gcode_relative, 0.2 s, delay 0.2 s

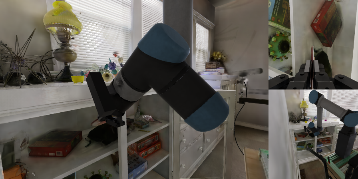R 509 305 300, 79 -14 -60, 59 -10 80, 3. Camera 193 554 421, 61 -79 -11, -79 -61 -2

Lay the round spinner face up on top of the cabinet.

G91 G1 X27.6 Y-38.7 Z41.4 A0.5 B0.7 C0.1 S0.1
